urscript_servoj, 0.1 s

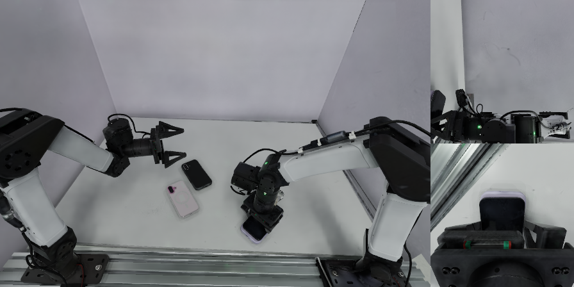R joints 61 105 61 -47 0 105, 146 -136 31, -1 -1 -100, 70 71 -1, 71. L joints -22 98 36 62 57 -90, 310 123 215, 18 -98 -1, 1 -1 100, 99. Camera -198 11 652, 76 0 -65, 1 -100 2
servoj([1.0605, 1.8278, 1.0607, -0.8128, 0.0020, 1.8378]) # right
rq_move(72) # right
servoj([-0.3849, 1.7189, 0.6351, 1.0740, 1.0034, -1.5732]) # left
rq_move(1) # left

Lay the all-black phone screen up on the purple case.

servoj([1.0613, 1.8302, 1.0589, -0.8014, 0.0003, 1.8380]) # right
rq_move(127) # right
servoj([-0.3849, 1.7189, 0.6351, 1.0760, 1.0034, -1.5733]) # left
rq_move(0) # left
